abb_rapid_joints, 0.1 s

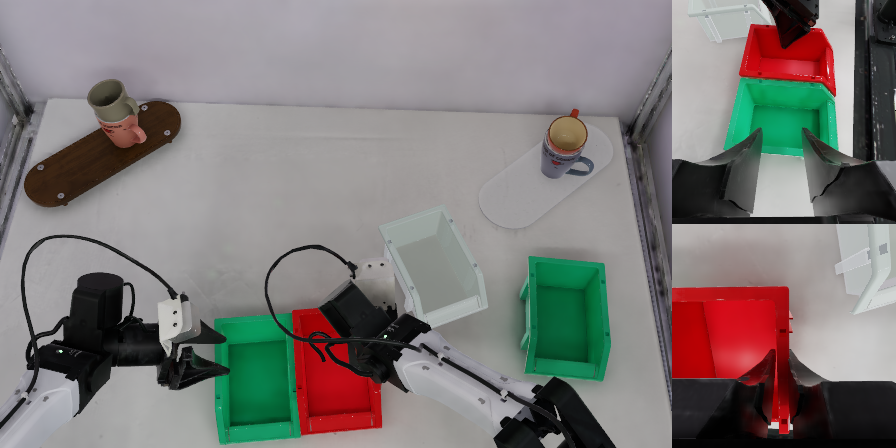R joints 45 90 56 -29 21 33, 269 -95 70, 55 5 -83, 13 -99 2, 10. L joints -12 64 31 -8 60 36, 226 123 138, 20 -93 -32, -98 -22 2, 41. Camera -179 -64 1196, 51 2 -86, 5 -100 0
T_ROB_R: MoveAbsJ [45.3,90.4,55.8,-29.5,20.7,32.8], vmax, fine, tool0;
T_ROB_R: g_MoveTo 10.4;
T_ROB_L: MoveAbsJ [-11.9,64.4,30.8,-8.0,59.9,35.9], vmax, fine, tool0;
T_ROB_L: g_MoveTo 41.2;

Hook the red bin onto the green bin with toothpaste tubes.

T_ROB_R: MoveAbsJ [44.6,91.5,54.4,-26.3,19.4,32.6], vmax, fine, tool0;
T_ROB_R: g_MoveTo 0.0;
T_ROB_L: g_MoveTo 41.7;
